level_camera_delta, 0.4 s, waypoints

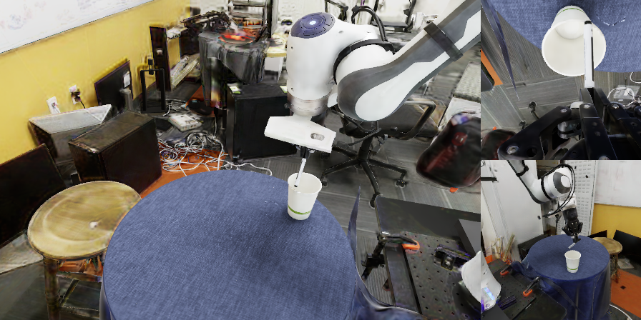R 180 434 649, 17 94 31, -90 2 44, 11. Camera 631, 2 58 81, 100 -4 0

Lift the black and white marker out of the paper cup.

R517489512518514492489
